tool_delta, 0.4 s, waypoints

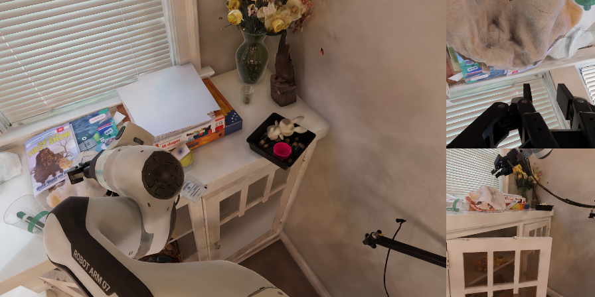R -306 550 387, -65 60 47, -72 -28 -64, 34. Camera 1153, 1 78 62, 100 -1 0

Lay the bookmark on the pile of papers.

R538331462496487555499
